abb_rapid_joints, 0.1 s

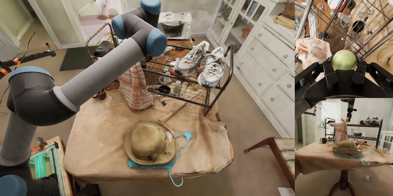R joints -173 -47 32 -80 -75 -342, 759 296 377, 5 27 -96, -17 -95 -27, 60. Camera 456 -267 849, 29 51 -81, 87 -49 -1
MoveAbsJ [-172.8,-46.6,31.6,-79.9,-74.8,-342.2], vmax, fine, tool0;
g_MoveTo 59.8;

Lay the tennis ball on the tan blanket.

MoveAbsJ [-173.1,-45.0,26.7,-76.1,-74.8,-342.5], vmax, fine, tool0;
g_MoveTo 19.9;
